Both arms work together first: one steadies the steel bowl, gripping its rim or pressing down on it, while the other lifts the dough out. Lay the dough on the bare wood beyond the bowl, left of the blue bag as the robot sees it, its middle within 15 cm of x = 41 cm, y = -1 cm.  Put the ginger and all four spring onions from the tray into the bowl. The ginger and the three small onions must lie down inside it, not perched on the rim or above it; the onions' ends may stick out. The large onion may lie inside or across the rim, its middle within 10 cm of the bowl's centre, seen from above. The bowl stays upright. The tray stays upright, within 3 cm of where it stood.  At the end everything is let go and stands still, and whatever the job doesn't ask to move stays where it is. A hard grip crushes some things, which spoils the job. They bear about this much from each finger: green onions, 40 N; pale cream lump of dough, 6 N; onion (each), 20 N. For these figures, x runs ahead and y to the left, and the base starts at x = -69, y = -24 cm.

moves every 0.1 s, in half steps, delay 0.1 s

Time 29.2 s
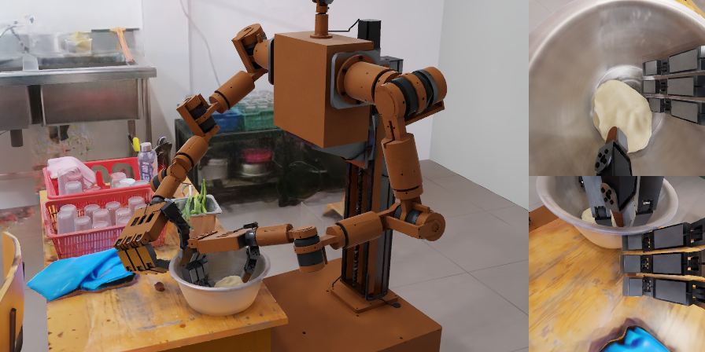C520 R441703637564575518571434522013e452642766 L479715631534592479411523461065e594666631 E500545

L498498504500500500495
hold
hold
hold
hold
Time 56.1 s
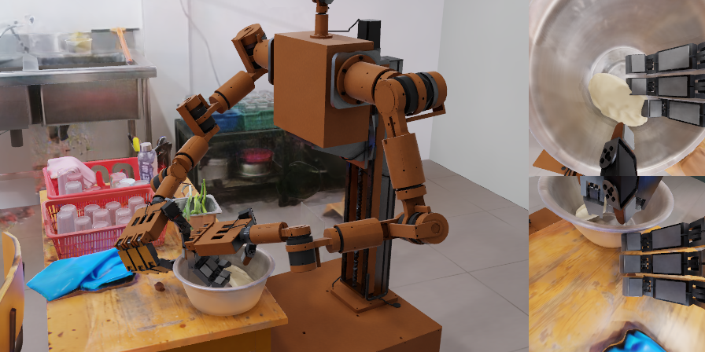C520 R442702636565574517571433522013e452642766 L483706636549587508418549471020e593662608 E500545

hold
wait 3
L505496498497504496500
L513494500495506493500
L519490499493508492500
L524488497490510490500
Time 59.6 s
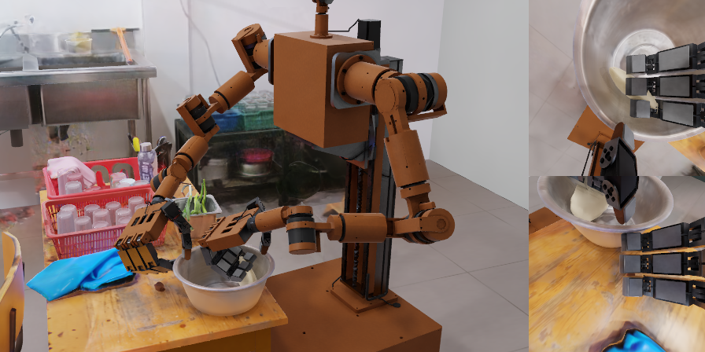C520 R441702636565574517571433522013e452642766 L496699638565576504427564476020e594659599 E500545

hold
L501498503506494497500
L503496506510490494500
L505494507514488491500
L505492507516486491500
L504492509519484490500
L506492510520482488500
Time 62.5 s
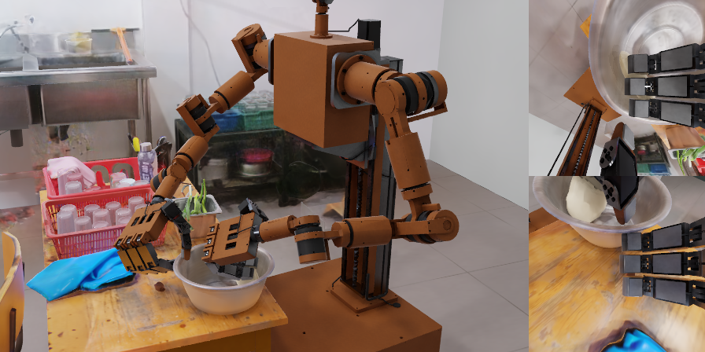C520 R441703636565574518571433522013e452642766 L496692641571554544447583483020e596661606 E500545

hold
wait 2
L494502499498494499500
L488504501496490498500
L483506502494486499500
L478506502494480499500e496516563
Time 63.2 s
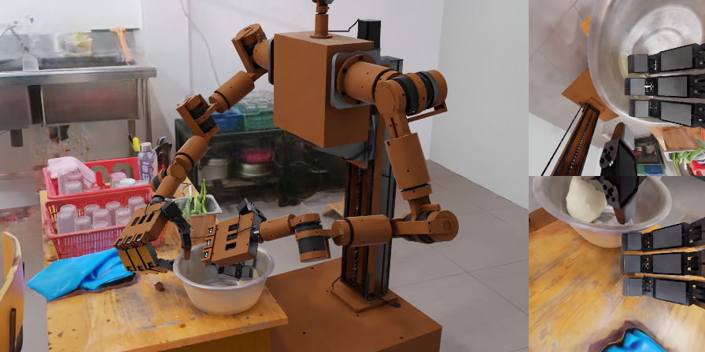C520 R441703636565574518571433522013e452642766 L494693641569554547449583479020e596662609 E500545

L476506503494478499500e489520585
L475506505495478497500
L482506504495482497500
L484506500494486499500e482506576
L490504502496492500500e474506579
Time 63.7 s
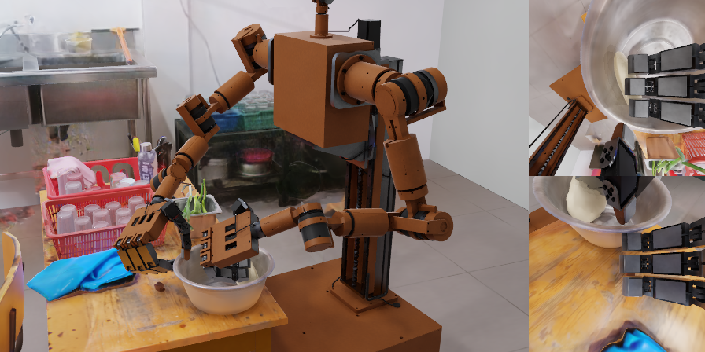C520 R441703636565574518571433522013e452642766 L488694642560557556455582464020e595665625 E500545

L495500504
hold
Le491500516
Le491500516
hold
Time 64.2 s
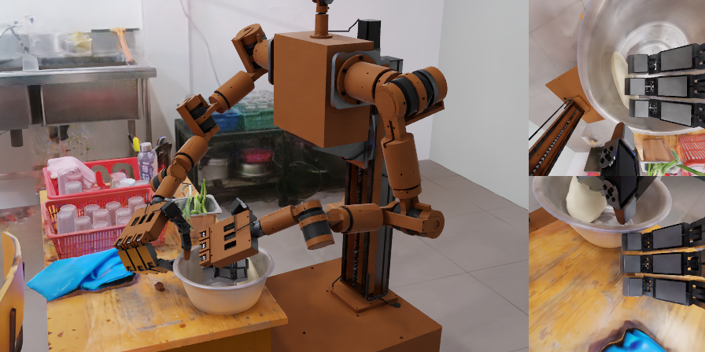C520 R441703636565574518571433522013e452642766 L487694642559557556455582464020e592666633 E500545

hold
hold
L499500493493504501508
L499500486486510504508
L497502480480516507512e474500506
L498502478477520508513e471500507
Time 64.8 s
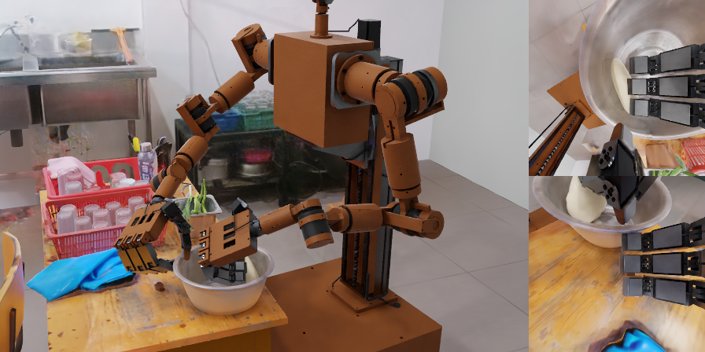C520 R441703636564574518571433522013e452642766 L488695640561563549452578460032e591666632 E500545

L498498483476522510512
L498500483473524513512
L498506490472524514508
L501506498472522514509
L505516503472524514506
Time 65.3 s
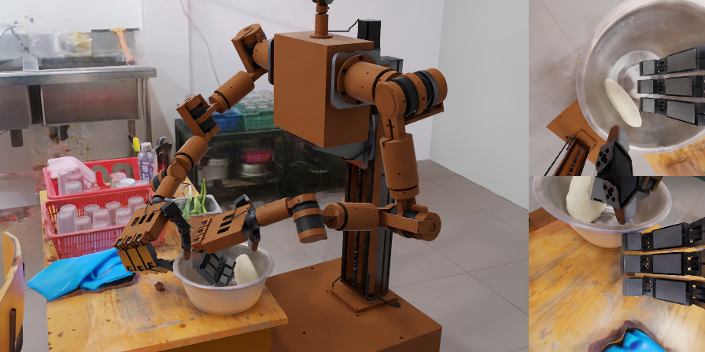C520 R441703636564574518571433522013e452642766 L487696636559579514433558454056e590666628 E500545

L507528504471528516507
L504528505483518511500
L504526505493508505500
L502526501
L500526500
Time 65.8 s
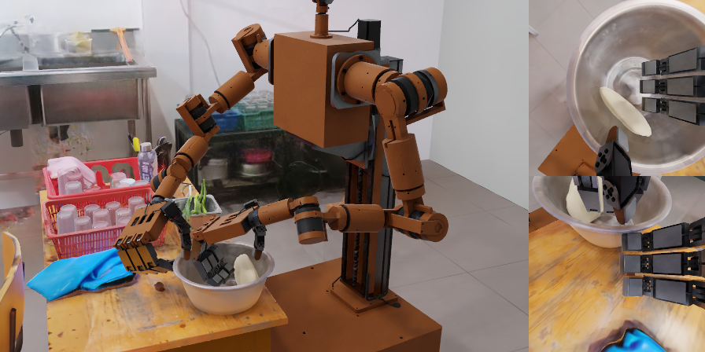C520 R441703636564574518571433522013e452642766 L488703636552585493421544457062e595666626 E500545

L500518500
L500512500
L497506501
hold
hold
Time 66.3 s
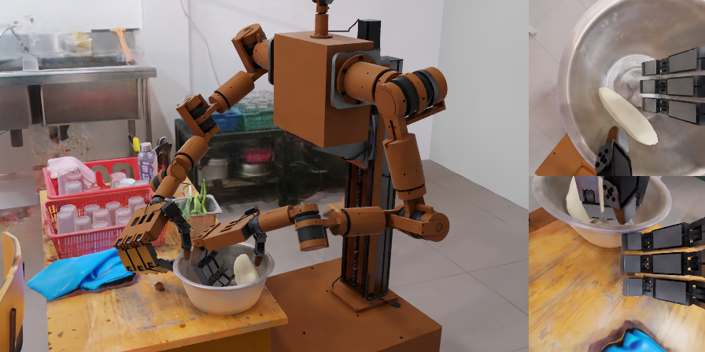C520 R441703636564574518571433522013e452642766 L488707636552585493422545457062e596665627 E500545

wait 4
L499504497
L497506496
L493508496503500499495
L491510495503500499495
L489510492500500500495
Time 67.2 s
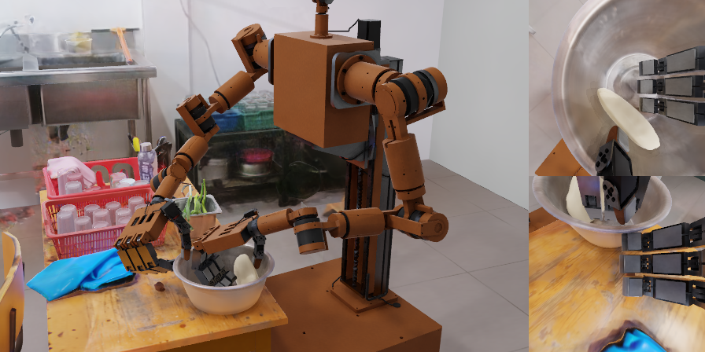C520 R441703636564574518571433522013e452642766 L487708636553585494422546457056e595665627 E500545

L487508491500500500495
L489508492500500500495
L490506493497500501495
L495502497499500502496
L496500498500500500495
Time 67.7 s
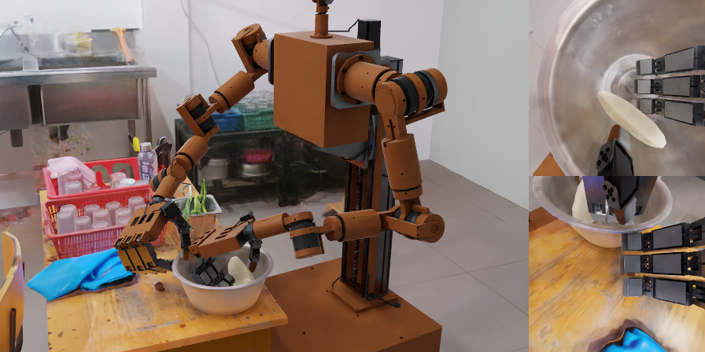C520 R441703636564575518571434522013e452642766 L485710634553585494422545458041e593666626 E500545

hold
L500500500500500500495
hold
hold
hold
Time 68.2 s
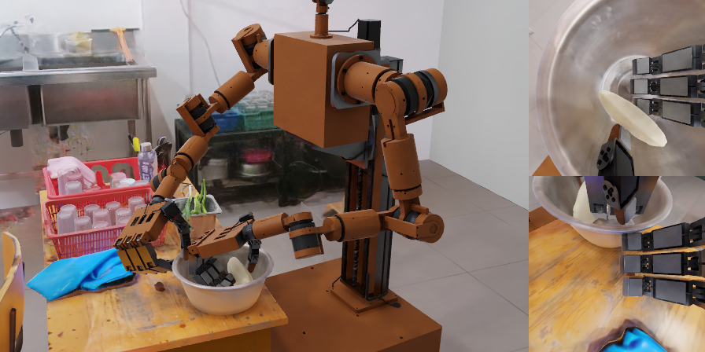C520 R441703636564575518571434522013e452642766 L484711634553585494422545458037e592666626 E500545

hold
hold
L500500500500500500496
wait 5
L500500500500500500495
L500500500500500500495
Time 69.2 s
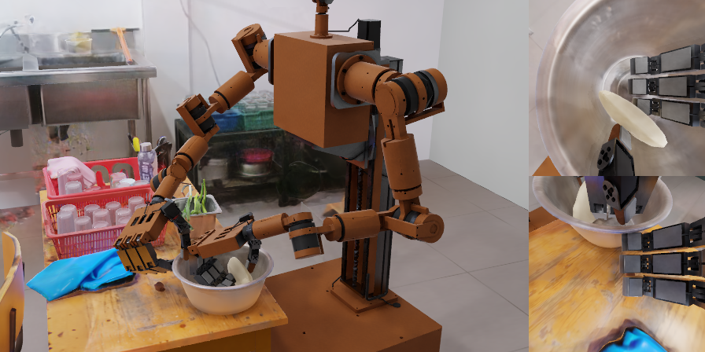C520 R441703636564575518571434522013e452642766 L484711634553585494422545458029e592666626 E500545

hold
hold
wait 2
L500498500500500500495
L500498500500500500495
hold
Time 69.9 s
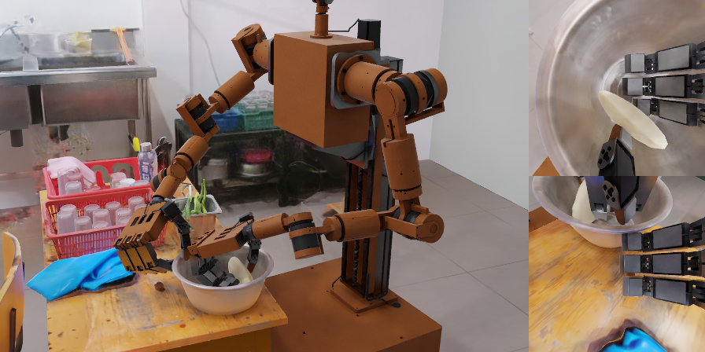C520 R441703636564575518571434522013e452642766 L485711634553585494422545457020e592666626 E500545

hold
hold
hold
L500500500500500500496
hold
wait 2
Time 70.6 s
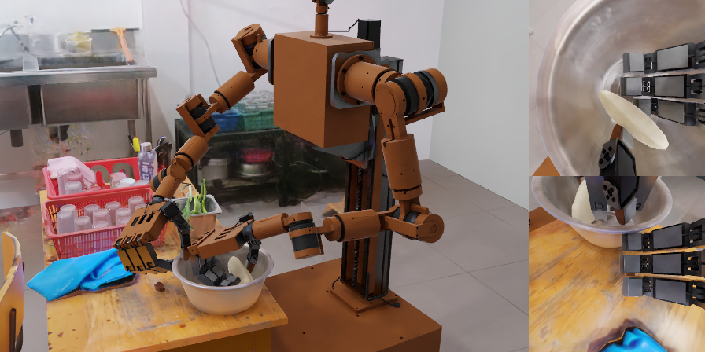C520 R441703636564575518571434522013e452642766 L485711634553585494422545457015e592666626 E500545

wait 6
L498490499
L496478498
L495466497
L492458494
L491452491
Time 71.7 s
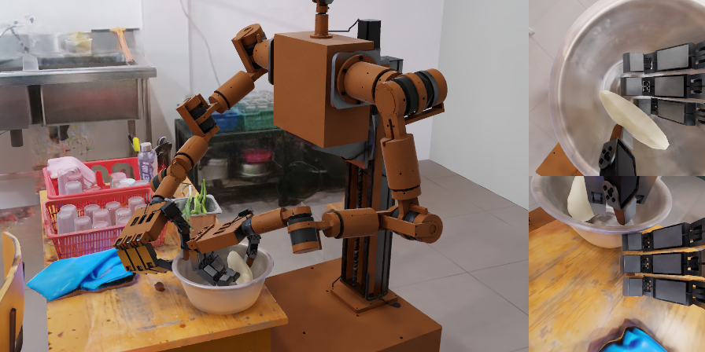C520 R441703636564575518571434522013e452642766 L484706634553585494422546458015e590665625 E500545

L491446491497500501500
L489430492
L487418491
L488414489
L489414487
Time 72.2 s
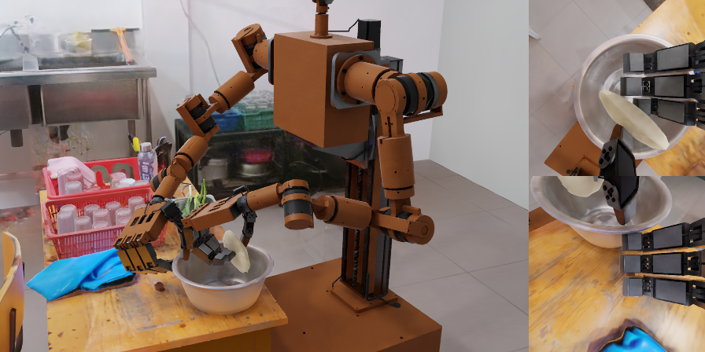C520 R441703636564575518571434522013e452642766 L481685632553585494422546458015e582664620 E500545

L491436491e456492490
L493456492e468494496
L496478498
L500494500
hold
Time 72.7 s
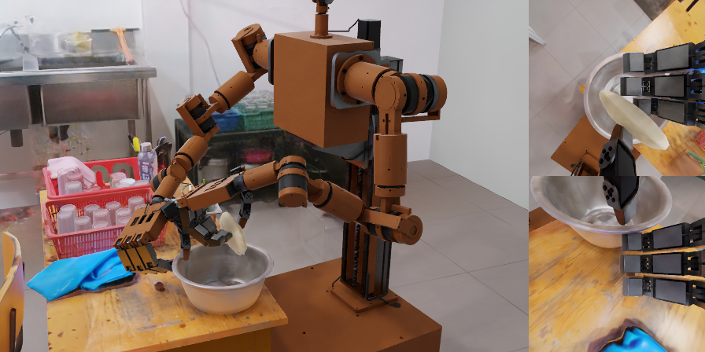C520 R441703636564575518571434522013e452642766 L480675630553585493422546458015e574663617 E500545

hold
hold
R502498496500500500513
R501496494500500500513
R500492491500500500520
R500490491500500500520
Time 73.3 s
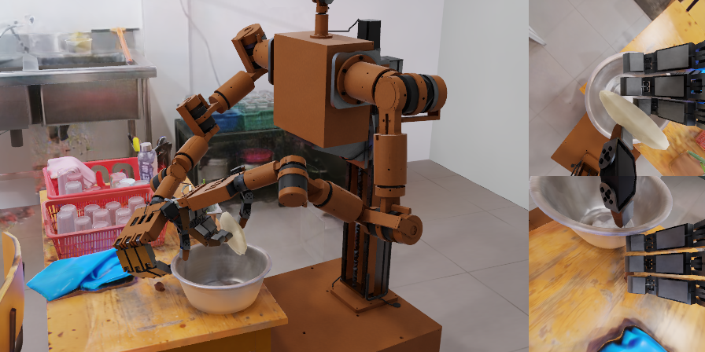C520 R440703636564575518572434522032e452642765 L480675630553585493422546458015e574663617 E500545

R497486494500500500509e523508492
R495484497500500500505e523510494
R489472499
R480468503 Le507498488
R475446505 L496500498e505498487
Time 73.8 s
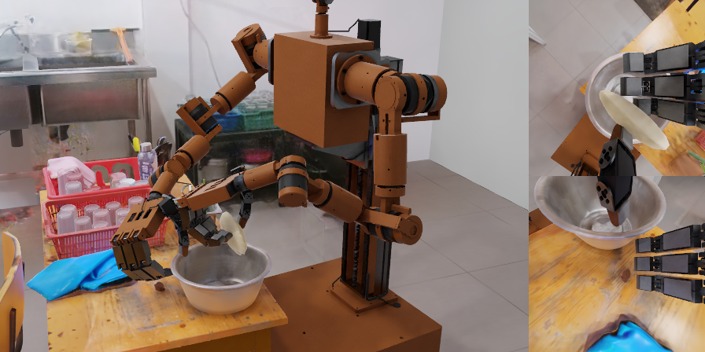C520 R438699635563575519572434521048e455642764 L480675630553585493422546457015e574663617 E500545

R471426503e489492503 L496500495
R475420521499502502500e493508521 L479496489500492500500
R484418539500506500500 L461494479500486500500
R481414574501518503506 L444492470499480502500
R477412601501528503506 L432488466499478502500
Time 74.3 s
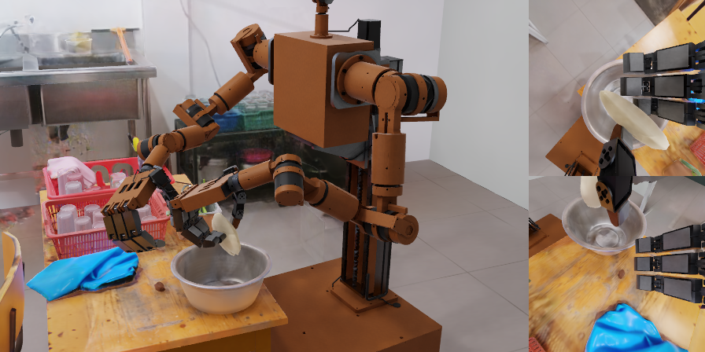C520 R434677641565575515572434520050e453644770 L474674627553585497425545451015e570662616 E500545

R472412619503534504500 L424490464500476500500
R471416630504538502505 L422492463502474501500
R477426615502536501508 L419494465499476502500
R481438603500532500500 L418496472500478500500e436476543
R487460570500522500500e497506528 L403502473500474500500e426468553
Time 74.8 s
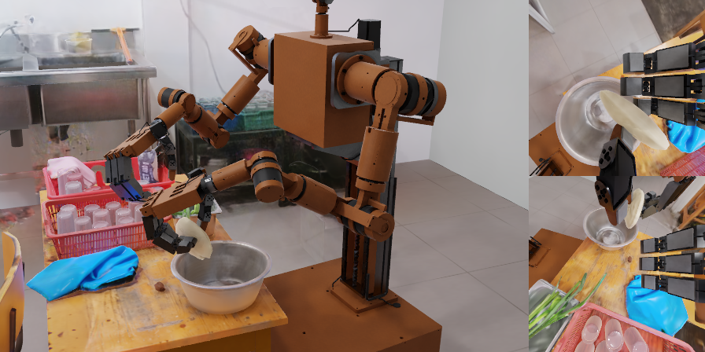C520 R427652674565576494576435494060e460654785 L451673617552585509439545435015e554656622 E500545

R494480537501512498500e491500518 L388504476502470501500
R496490516 L383508474499470502500
R501496503 L381510473497472501500
L395512476497476501500
L411514480500480500500
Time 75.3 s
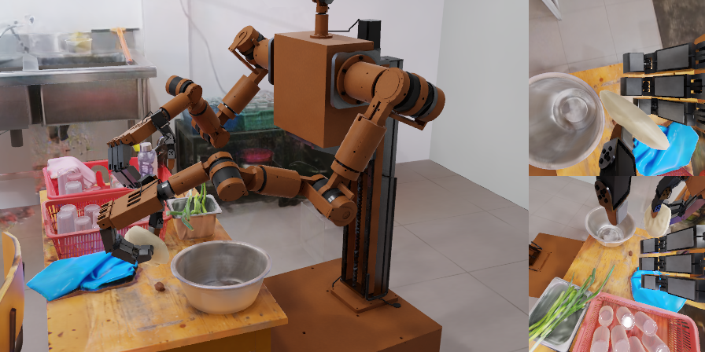C520 R426650679565576491575435489059e460655788 L423676612548585522456545422015e537646631 E500545

L441520487500488500500
L467524489
L481548492
L488568493e503502495
L490580493e505504491
